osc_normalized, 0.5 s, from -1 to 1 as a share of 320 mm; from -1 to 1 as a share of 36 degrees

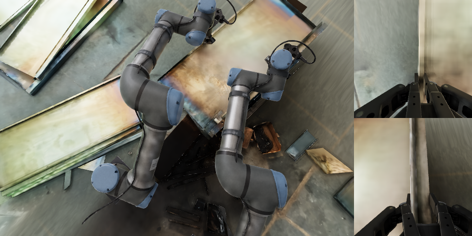R 906 57 335, 42 -1 -91, -4 -100 -1, 38. L 800 431 285, 9 0 -100, -4 -100 0, 11. Camera 165 15 1511, 19 18 -97, 70 -72 0

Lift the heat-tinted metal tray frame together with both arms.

[-0.088, -0.010, -0.002, -0.002, -0.007, -0.076, 1.00, -0.035, 0.004, 0.000, 0.000, -0.012, -0.088, 1.00]
